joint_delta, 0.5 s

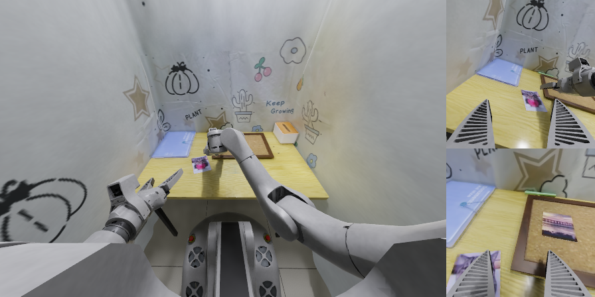R joints -46 12 -30 -92 44 -66 -55, 499 91 63, 69 12 -71, 18 -98 1, 105. L joints 141 -17 -10 -168 -16 32 -11, 214 259 173, 93 0 -37, 11 -95 29, 119. Camera -112 23 572, 78 1 -63, 0 -100 -2

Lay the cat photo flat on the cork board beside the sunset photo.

R438548479433486428477501 L500500500500500500500501
